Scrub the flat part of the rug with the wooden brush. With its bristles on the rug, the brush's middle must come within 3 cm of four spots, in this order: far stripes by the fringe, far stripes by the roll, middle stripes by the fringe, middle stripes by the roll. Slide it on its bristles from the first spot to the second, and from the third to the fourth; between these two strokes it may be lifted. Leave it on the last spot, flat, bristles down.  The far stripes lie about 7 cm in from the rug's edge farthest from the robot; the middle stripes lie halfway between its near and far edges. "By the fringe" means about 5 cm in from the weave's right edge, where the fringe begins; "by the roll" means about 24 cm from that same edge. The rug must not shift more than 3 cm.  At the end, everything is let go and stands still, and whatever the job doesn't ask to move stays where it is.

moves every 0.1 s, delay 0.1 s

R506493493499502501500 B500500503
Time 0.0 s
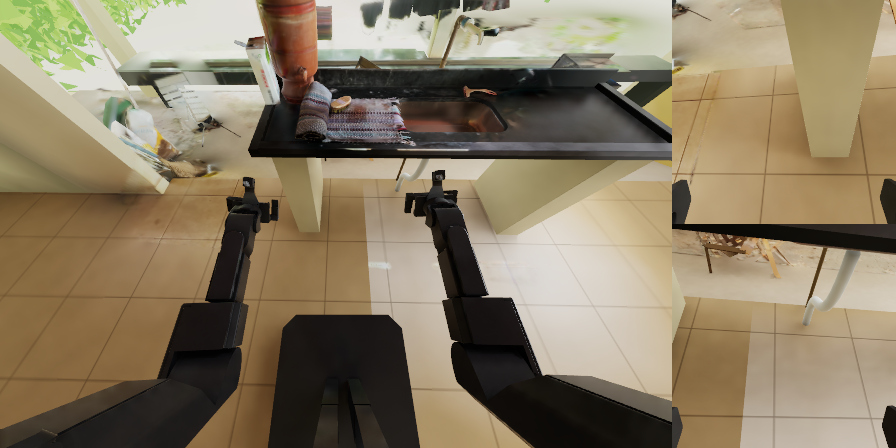C559 R572621351509550586599488497100e578601232 L432624348487553584598518504099e430601230

R513485487498505502500
R521471478498508503500
R527466470497511504500
R529460468498511504500
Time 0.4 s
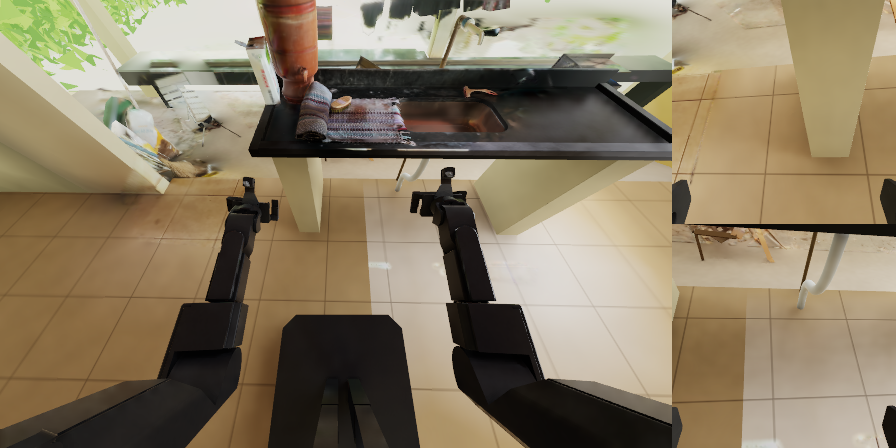C559 R578614343515558580599491488100e578602229 L432624348487553584598518504099e430601230

R528458469498511505500
R531457469498511504500
R532457468498511503500
R534458467498512502500
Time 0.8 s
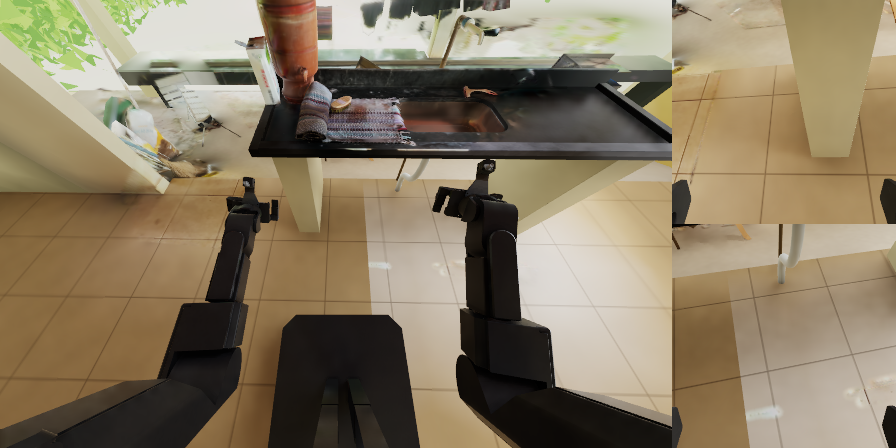C559 R588601331522566572596497474100e579602225 L432624348487553584598518504099e430601230

R533458467498512502500
R532458468498511502500
R533456469498511502500
R529464474499510502500
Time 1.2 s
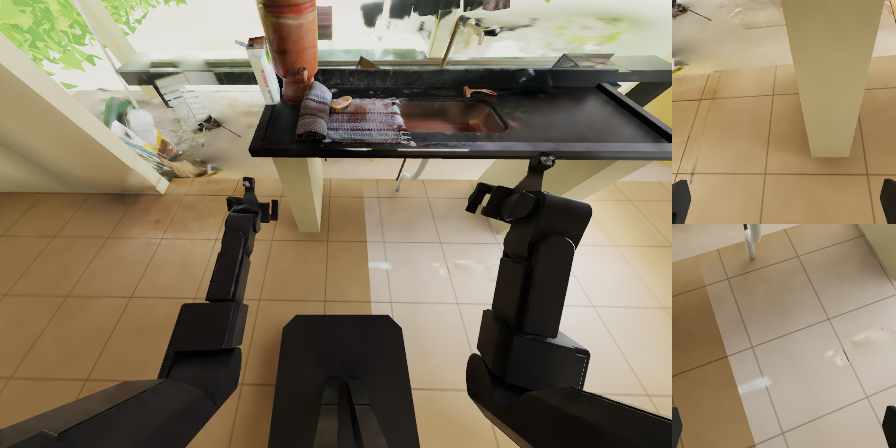C559 R599589316528575560591499459100e588598224 L432624348487553584598518504099e430601230

R518471490503506500500
R515476489500504499500e633411496
R509486490496499495500e606422496
R509491491496497492500e553453497
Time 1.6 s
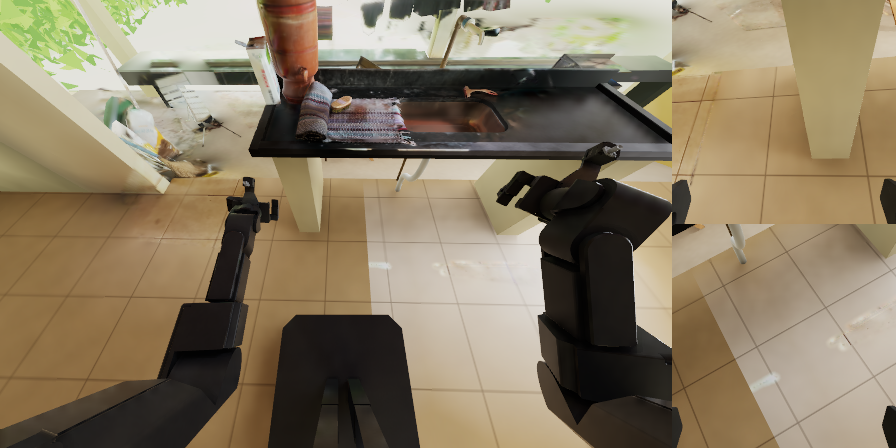C559 R607579312533574559586501450100e610586224 L432624348487553584598518504099e430601230

R496499497
R493505498
R497501498
R498500499
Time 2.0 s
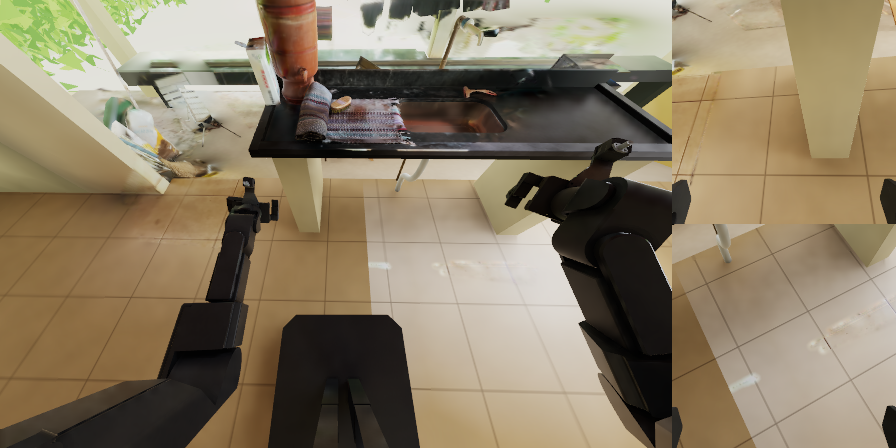C559 R607579311533574558587500451100e620577223 L432625348487553584598518504099e430601230

R498500499
R498500499
R498500499
hold
hold
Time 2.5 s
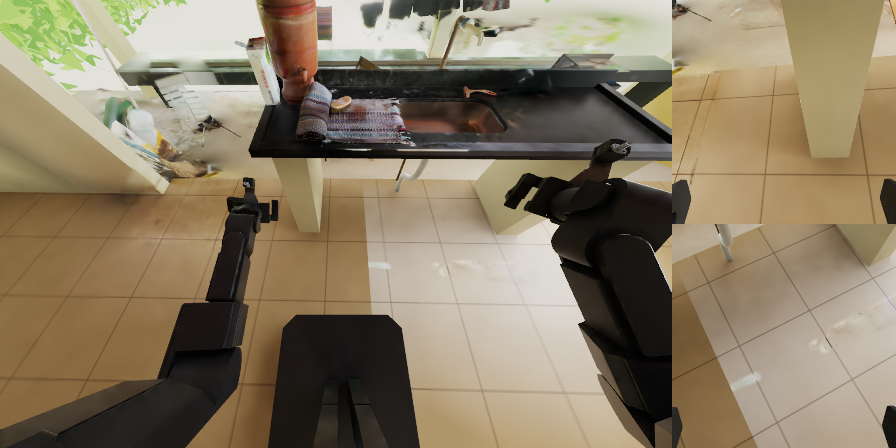C559 R606579311532574559587500452100e620577224 L432625348487553584598518504099e430601231

B505499504
B510498507
B515497510
B518496511
B520495511
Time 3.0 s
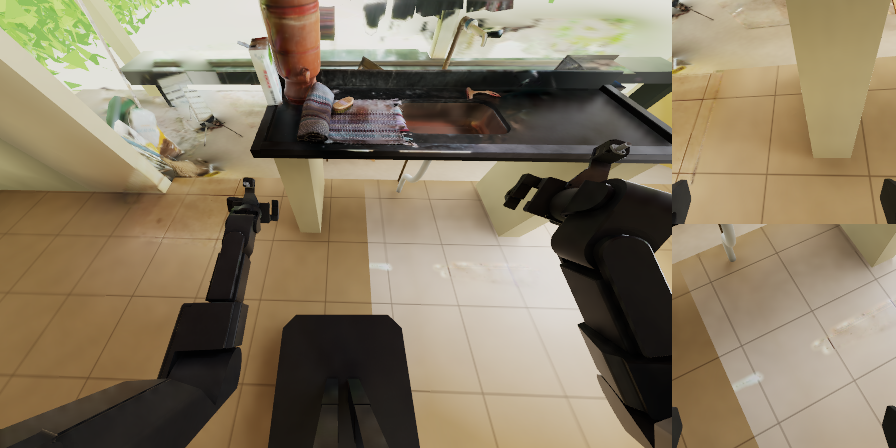C559 R606579311532575558587500452100e620578223 L432625348487553584598518504099e430601231

B520495511
B520495510
B520495510
B520495510
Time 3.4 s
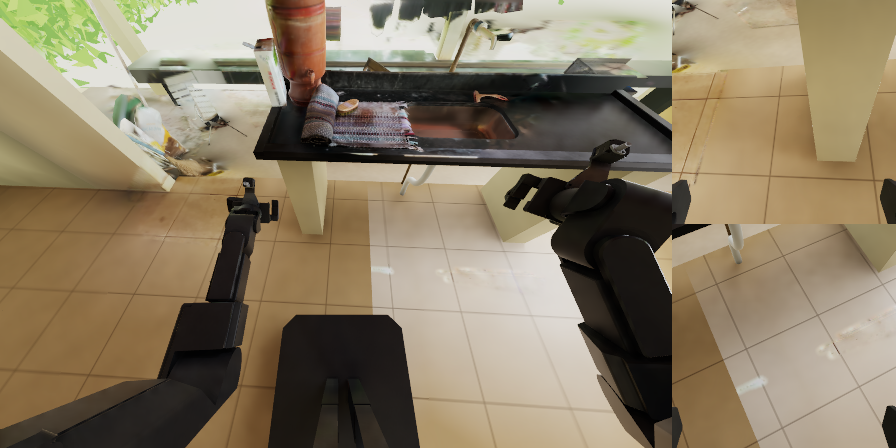C559 R606579311532575558587500452100e620578223 L432625348487553584598518504099e430601230

B520495511
B520495511
B520495511
B520495511
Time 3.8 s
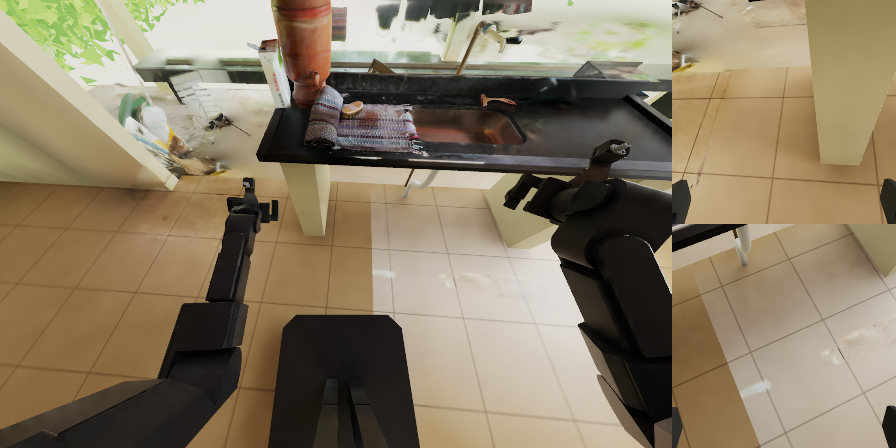C559 R606579311532575558587500452100e620578223 L432625348487553584598518504099e430601230

B520495511
B520495511
B520495511
B520495511
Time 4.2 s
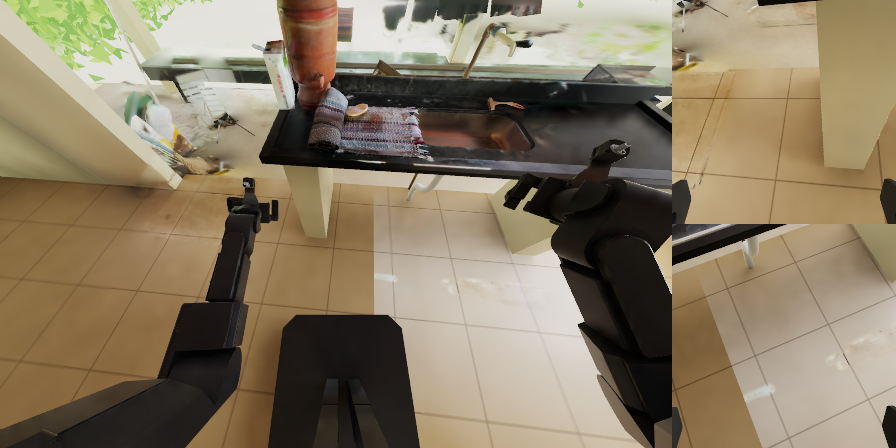C559 R606579311532575558587500452100e620578223 L432625348487553584598518504099e430601230

B520495510
B520495510
B520495510
B520495511
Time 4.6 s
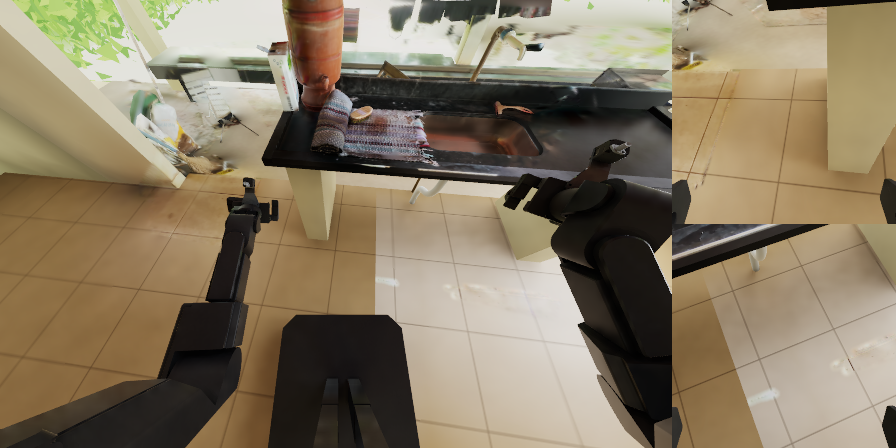C559 R606579311532575558587500452100e620578223 L432625348487553584598518504099e430601230

B520495511
B519495511
B519495511
B519495511
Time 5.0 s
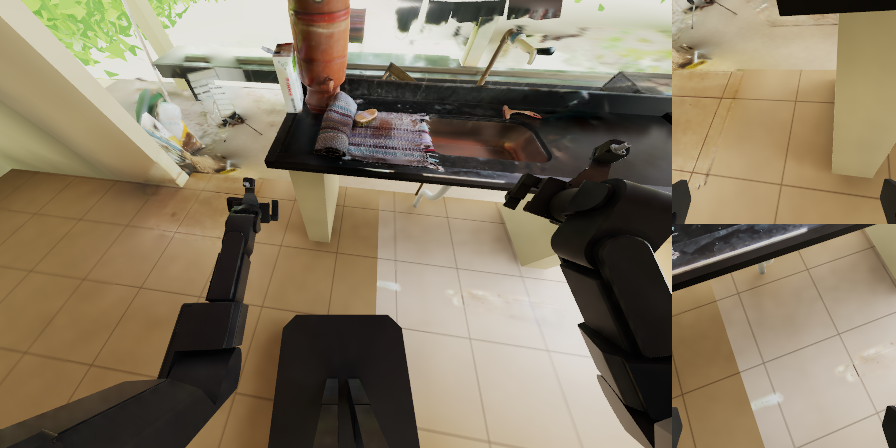C559 R606579311532575558587500452100e620578223 L432625348487553584598518504099e430601230

B520495511
B520495511
B520495510
B520495510
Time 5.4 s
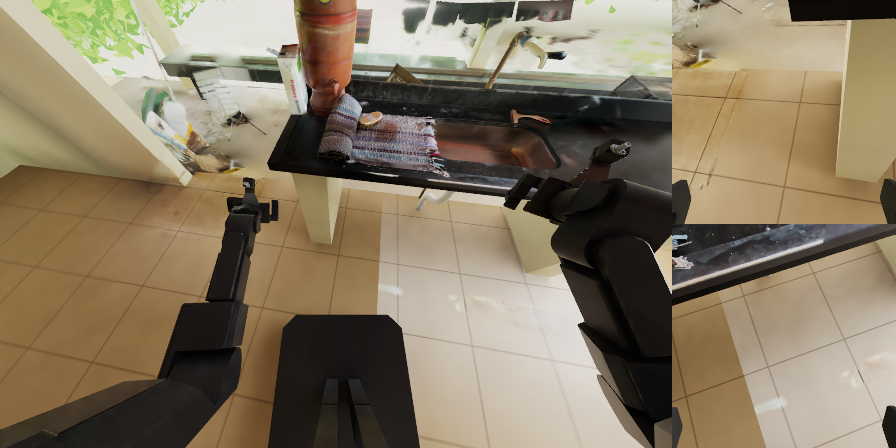C559 R606579311532575558587500452100e620578223 L432625348487553584598518504099e430601230

B520495511
B520495511
B520495511
B520495511
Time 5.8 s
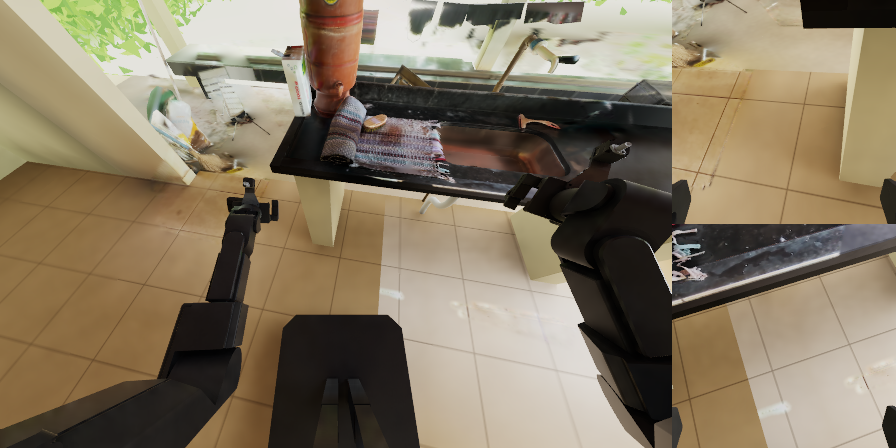C559 R606579311532575558587500452100e620578223 L432625348487553584598518504099e430601230

B520495511
B520495510
B520495511
B520495511
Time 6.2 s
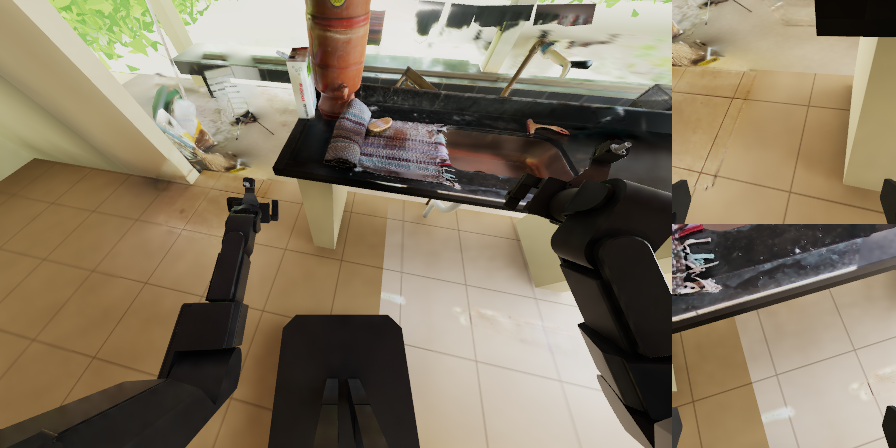C559 R606579311532575558587500452100e620578223 L432625348487553584598518504099e430601230

B520495511
B520495511
B519495511
B519495510
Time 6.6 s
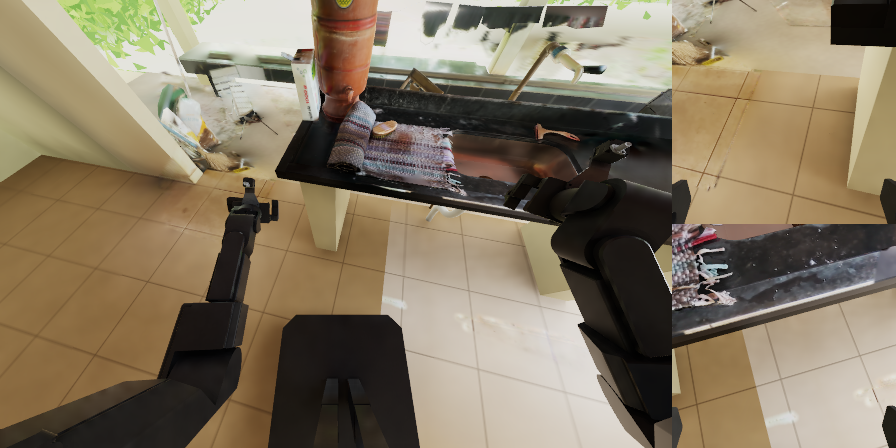C559 R606579311532575558587500452100e620578223 L432625348487553584598518504099e430601230

B519495511
B520495511
B520495511
B520495511
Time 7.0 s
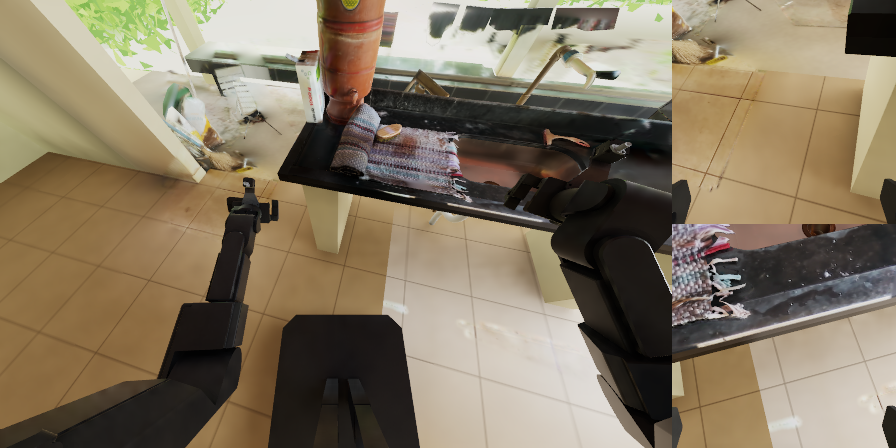C559 R606579311532575558587500452100e620578223 L432625348487553584598518504099e430601230

B520495511
B520495511
B520495511
B520495510
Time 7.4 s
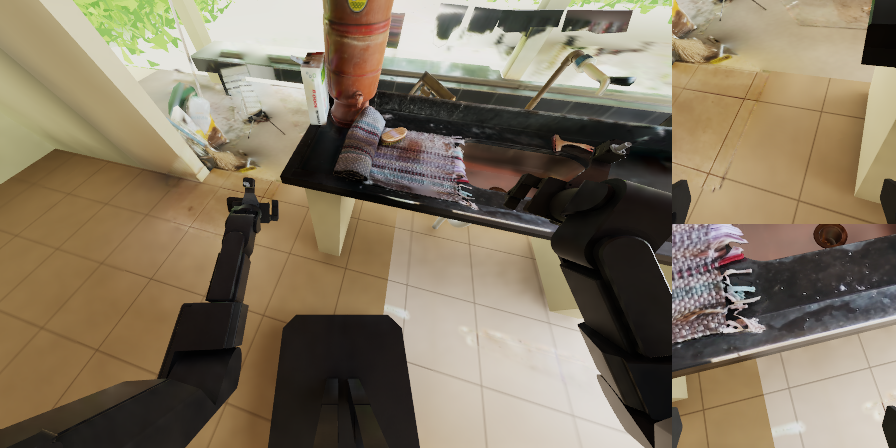C559 R606579311532575558587500452100e620578223 L432625348487553584598518504099e430601230

B520495510
B520495510
B520496511
B520496511
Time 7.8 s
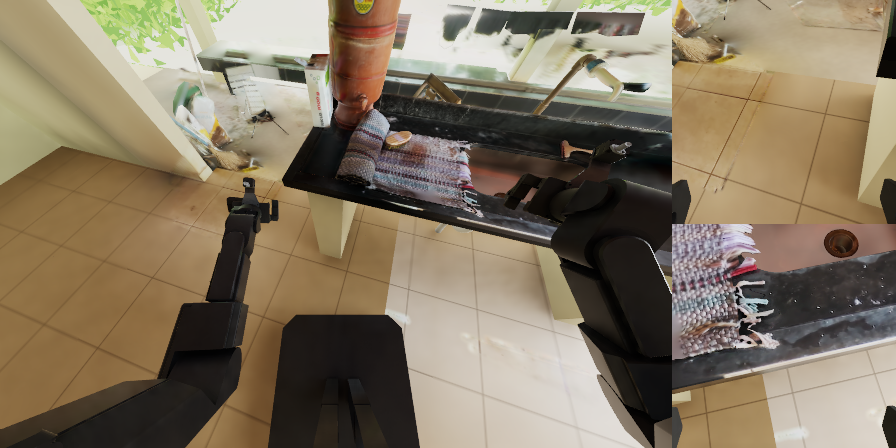C559 R606579311532575558587500452100e620578223 L432625348487553584598518504099e430601230

B520496511
B520496511
B520496511
B520496511
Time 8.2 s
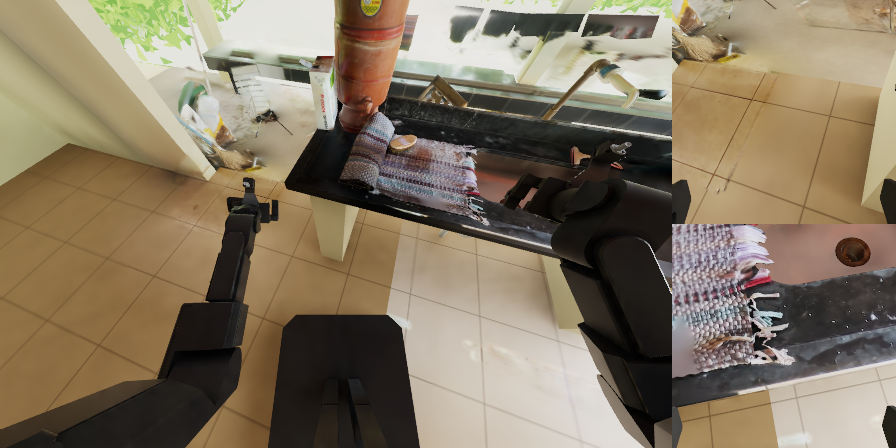C559 R606579311532575558587500452100e620578223 L432625348487553584598518504099e430601230

B520497511
B520497510
B520497510
B520496511
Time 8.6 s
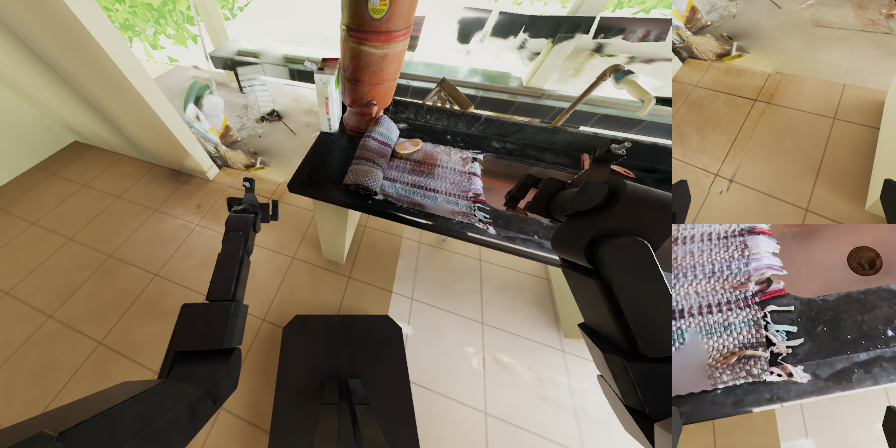C559 R606579311532575558587500452100e620578223 L432625348487553584598518504099e430601230

B520496511
B520496511
B520496511
B520497511
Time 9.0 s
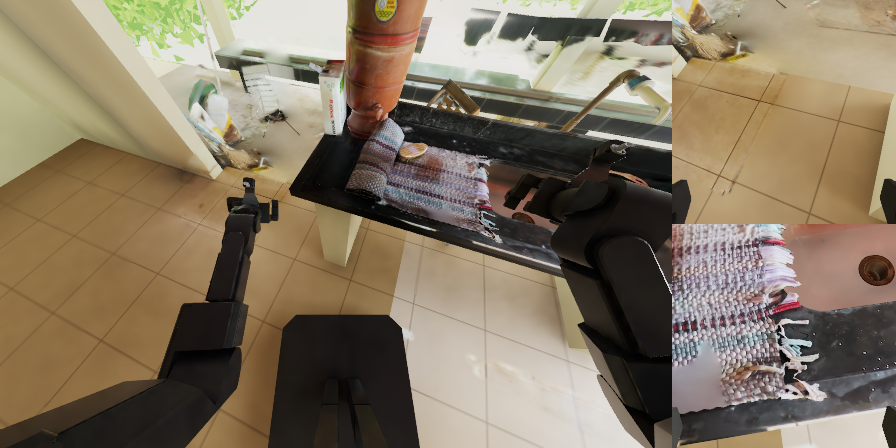C559 R606579311532575558587500452100e620578223 L432625348487553584598518504099e430601230

B520497511
B520497510
B520496510
B521496510
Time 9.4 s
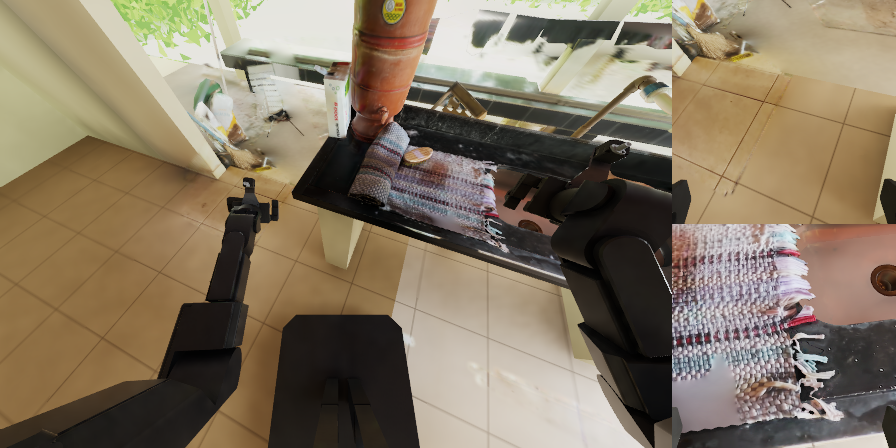C559 R606579311532575558587500452100e620578223 L432625348487553584598518504099e430601230

B521496511
B521496511
B520496511
B520496511
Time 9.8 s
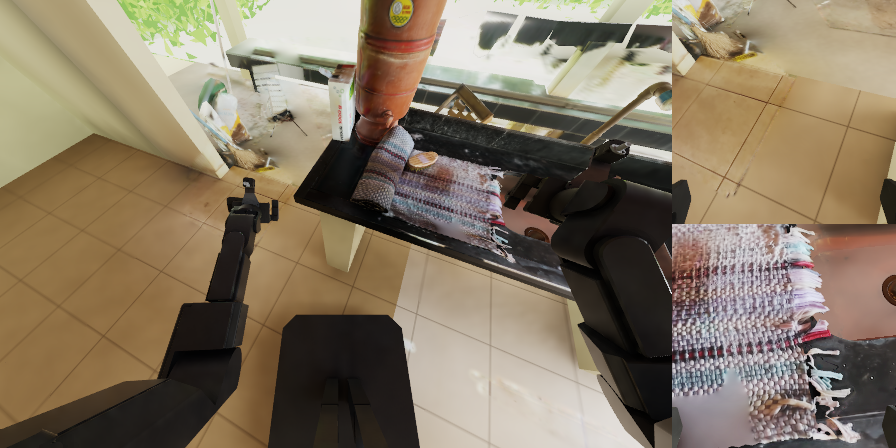C559 R606579311532575558587500452100e620578223 L432625348487553584598518504099e430601230

B520496511
B520497511
B520497511
B520497510
